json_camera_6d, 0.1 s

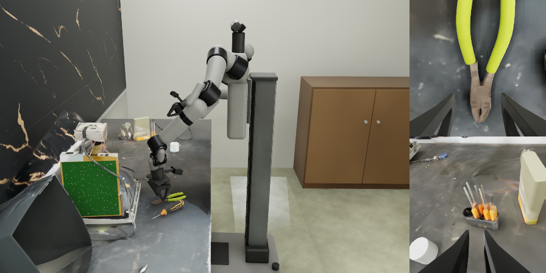R -209 -128 2333, -76 55 -34, -46 -9 89, 15. L -187 252 1677, 8 92 38, 53 28 -80, 49. Base. Camera 842, 0 -94 -34
{"right": {"position": [-0.209, -0.128, 2.333], "rotation": [-0.458, -0.830, -0.318, -0.457, -0.087, 0.885], "gripper": 0.015}, "left": {"position": [-0.187, 0.252, 1.677], "rotation": [0.843, -0.265, 0.468, 0.532, 0.283, -0.798], "gripper": 0.049}, "base": [0.000, 0.000, 0.000]}

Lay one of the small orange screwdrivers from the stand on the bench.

{"right": {"position": [-0.220, -0.113, 2.330], "rotation": [-0.322, -0.875, -0.360, -0.487, -0.173, 0.856], "gripper": 0.014}, "left": {"position": [-0.192, 0.226, 1.667], "rotation": [0.811, -0.289, 0.509, 0.580, 0.280, -0.765], "gripper": 0.050}, "base": [0.000, 0.000, 0.000]}
